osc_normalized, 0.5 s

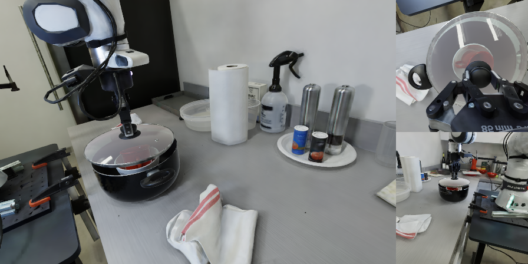R 379 -138 174, -3 3 -100, 25 97 2, 46. Camera 250 -668 387, 51 74 -43, 79 -60 -9

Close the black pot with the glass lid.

[0.055, -0.025, -0.066, 0.000, 0.000, 0.000, 0.86]
